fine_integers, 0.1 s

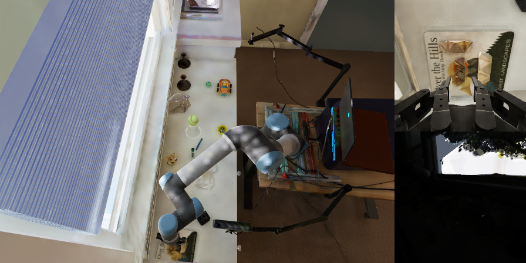R 521 656 104, 1 16 -99, -100 8 0, 30. Camera 397 728 1404, 3 -46 -89, -100 -8 0
52122,65644,10357,-20516,22168,1725,2982

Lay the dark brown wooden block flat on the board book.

52114,65632,12865,-20491,22105,1719,3010
